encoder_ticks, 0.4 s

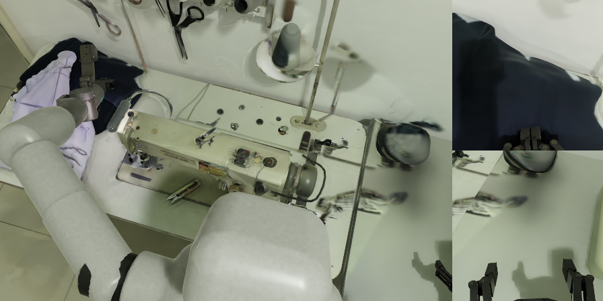R joints -53 23 58 -118 24 23 58, 262 -442 179, 78 28 -56, 35 -94 2, 72. L joints 88 124 -29 -58 -137 -6 2, 565 602 63, 71 27 -65, 37 -93 1, 2. Camera -35 22 1131, 40 12 -91, 28 -96 0
1445,2310,2703,710,2317,2309,2705,72,3053,3461,1717,1391,489,1983,2071,2

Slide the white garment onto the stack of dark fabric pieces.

1445,2310,2703,710,2317,2309,2705,72,3061,3438,1694,1377,519,1992,2084,3
